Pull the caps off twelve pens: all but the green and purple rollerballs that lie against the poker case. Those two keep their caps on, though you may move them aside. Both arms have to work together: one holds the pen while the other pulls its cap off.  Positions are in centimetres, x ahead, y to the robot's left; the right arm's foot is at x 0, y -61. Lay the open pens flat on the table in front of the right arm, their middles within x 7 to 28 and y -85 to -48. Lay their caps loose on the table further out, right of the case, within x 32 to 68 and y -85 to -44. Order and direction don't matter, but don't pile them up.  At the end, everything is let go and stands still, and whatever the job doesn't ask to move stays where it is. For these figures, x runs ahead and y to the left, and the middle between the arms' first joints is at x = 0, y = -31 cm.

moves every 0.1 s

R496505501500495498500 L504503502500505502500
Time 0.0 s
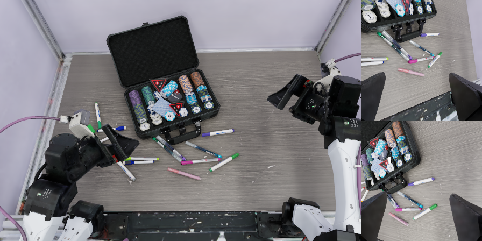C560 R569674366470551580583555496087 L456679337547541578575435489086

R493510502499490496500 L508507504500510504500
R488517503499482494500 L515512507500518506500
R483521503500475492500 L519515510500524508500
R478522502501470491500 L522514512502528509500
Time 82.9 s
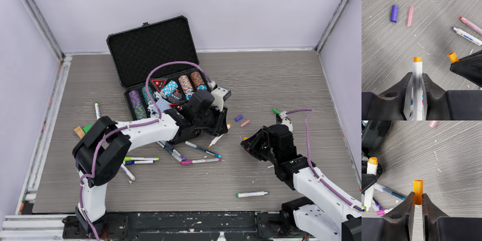C560 R550721357476563574578558476011 L533715368572560536564463433012

R516497519501487490490 L520501493504514504490
R515498517501486489490 L520502492504514504490
R518498518501486489490 L520502491504514504490
R524499524501487487490 L522502491505516505490
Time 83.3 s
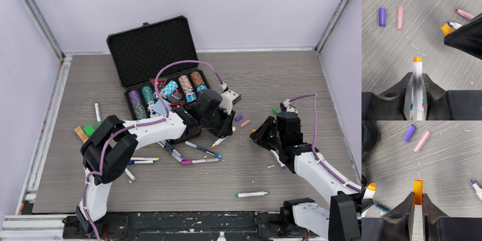C560 R559722365480567572585548479011 L538717366572562530558469424012

R520499520501489490490 L520501491504514504490
R518499519502488490490 L520502491504514504490
R519499521502487489490 L519503490504514504490
R525499527502488488490 L522503490505515504490
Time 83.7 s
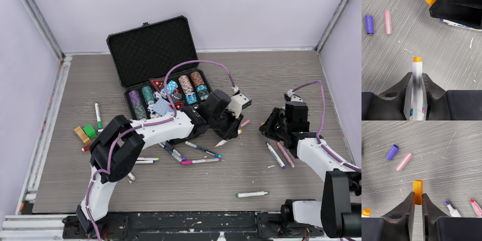C560 R568723372485570570591537483011 L543718364572564525550476417012

R520498522502489490490 L519503491504513503490
R520498521502489489490 L519503490504514503490
R520498522502488489490 L520503490504515504490
R526498528502489487490 L523503490505516504490
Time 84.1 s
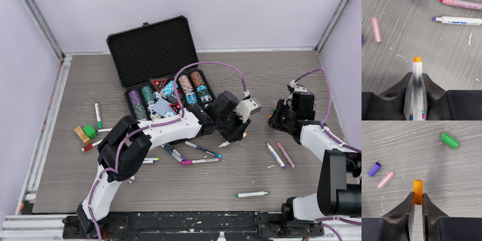C560 R577723380490571570596526487011 L547720362572567520541482411012

R520498521502490491490 L519502490504513503490
R519499520502490490490 L518504488505514503490
R521499521502490489490 L519505488505515504490
R525500526502490488490 L523504490506516503490
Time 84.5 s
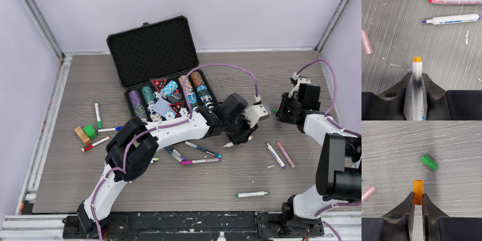C560 R585724387494572569598516492011 L552722360571569516531490405012

R529503528502491487490 L526507488507518503490
R528506526502491487490 L523511486507518504490
R523506523503491489490 L520511487506516503490
R516509519503493491490 L516515489504513502490
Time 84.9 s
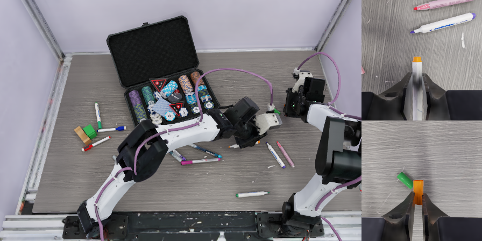C560 R593728393498573568600505496011 L558725358570571511517498402012

R510508515505494494490 L512517492502510501490
R506508513505495496490 L511516495502508500490
R504506512505495497490 L511513496501506499490
R503503509505496498490 L512506496501505498490
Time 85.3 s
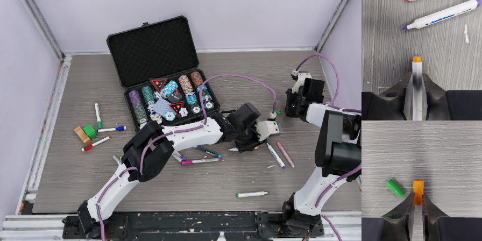C560 R595731396500573568600502499011 L558731356567573508512500401012

R501503507504496498490 L513502497501504496490
R500503506504496499490 L513502498501504495490
R499506504503497499490 L513503499501503495490
R498508502503497500490 L511507498500503496490
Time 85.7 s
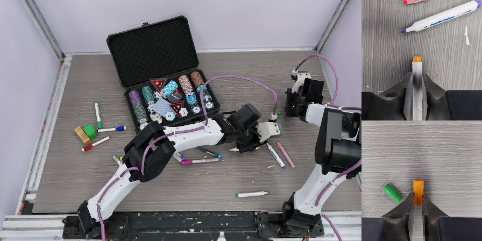C560 R596733397500572569600500499011 L559732357568572508511502401012

R498509501502497500490 L509511497499503497490
R498508500502497500490 L508510496499503498490
R497507498501497500490 L507508495498503498490
R497505497501497500490 L506505495498502498490
